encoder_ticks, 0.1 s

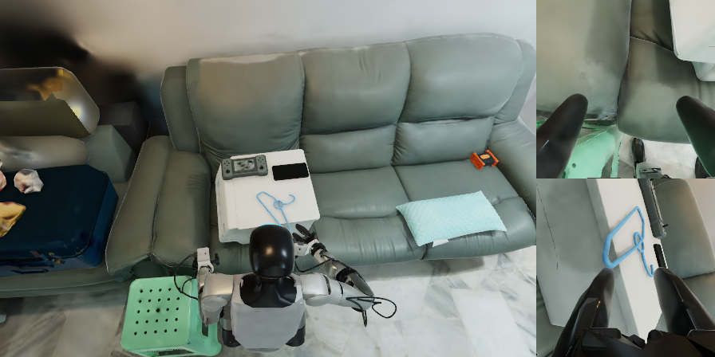R joints -5 -65 27 -13 -18 -9 -10, 264 -116 770, 78 57 -26, 48 -27 83, 35. L joints -5 8 13 27 -8 5 -7, 210 274 613, 70 16 -69, 15 -99 -7, 78. Camera -156 -20 1904, 51 1 -86, -2 -100 -2
1987,1306,2359,1902,1839,1941,1934,35,1990,2136,2197,2351,1953,2106,1966,78

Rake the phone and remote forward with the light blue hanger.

1941,1324,2391,2082,1698,1765,1798,36,1990,2136,2197,2351,1953,2106,1966,78
